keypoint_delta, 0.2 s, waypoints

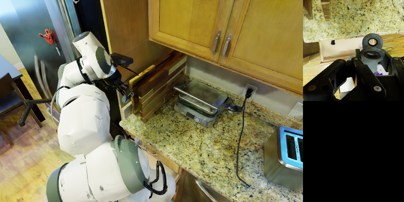R -125 630 681, 36 92 12, 69 -18 -70, 32. Camera 1051, -1 70 71, 100 1 0

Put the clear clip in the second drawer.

R516586520511500462467511508
